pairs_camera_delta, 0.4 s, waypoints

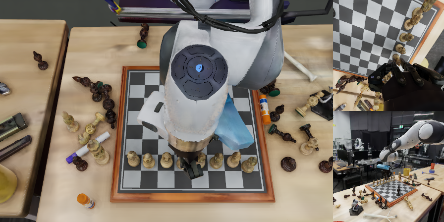R 38 107 651, 0 46 89, 31 85 -43, 21. Camera 693, -1 -45 -89

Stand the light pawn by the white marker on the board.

position x=+0 y=-3 z=+2 rotation rx=+0.2 ry=+0.0 rz=-0.6 grip=-21
